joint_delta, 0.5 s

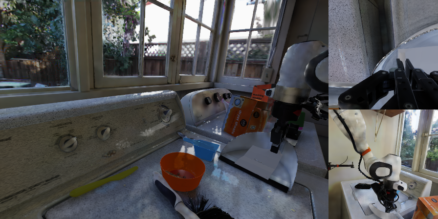R joints 15 12 -10 -134 3 147 -5, 519 45 46, 1 0 -100, -13 99 0, 9. Camera 345 668 300, 78 -57 -26, -58 -81 7

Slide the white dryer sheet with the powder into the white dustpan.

R498500503498500503500491
